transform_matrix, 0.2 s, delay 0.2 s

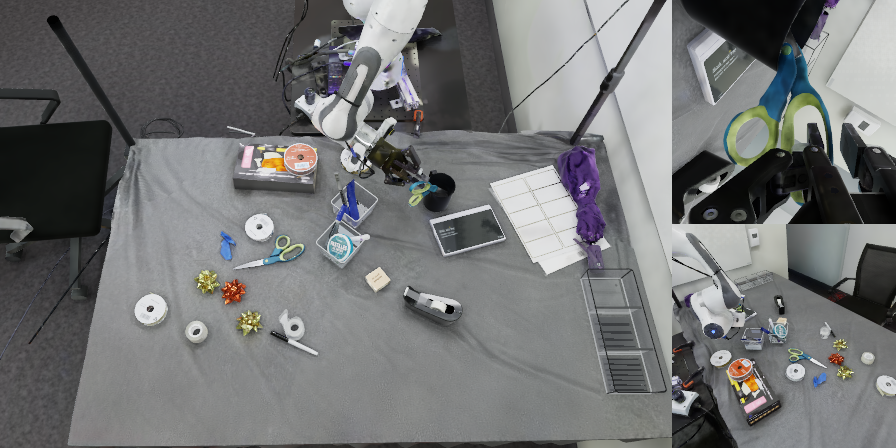R 471 92 169, 49 83 -28, -26 44 86, 21. Camera 1221 -157 1392, -45 1 -89, 1 100 0
matrix: -0.834 -0.259 0.488 0.471 0.348 0.439 0.828 0.092 -0.429 0.860 -0.276 0.169; gripper: 0.021

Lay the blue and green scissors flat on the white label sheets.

matrix: -0.834 -0.254 0.489 0.471 0.352 0.438 0.827 0.091 -0.424 0.863 -0.276 0.171
